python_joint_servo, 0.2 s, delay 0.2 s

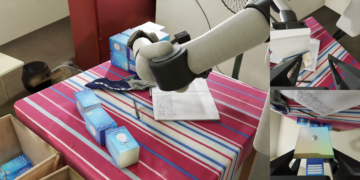R joints -78 51 -123 -94 -132 43 -1, 353 -89 157, 42 83 -37, -91 37 -22, 66. L joints -58 45 -65 -104 22 -4 -79, 330 -9 206, -51 -51 -69, -72 69 3, 74. Camera -67 836 755, 47 -68 -56, -82 -57 0
right.servo_j([-1.365, 0.882, -2.142, -1.634, -2.297, 0.754, -0.010])
right.gripper.move(0.066)
left.servo_j([-1.005, 0.793, -1.133, -1.823, 0.389, -0.075, -1.372])
left.gripper.move(0.074)

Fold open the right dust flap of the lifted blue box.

right.servo_j([-1.359, 0.882, -2.139, -1.630, -2.296, 0.756, -0.008])
right.gripper.move(0.062)
left.servo_j([-1.012, 0.896, -1.163, -1.901, 0.406, -0.092, -1.364])
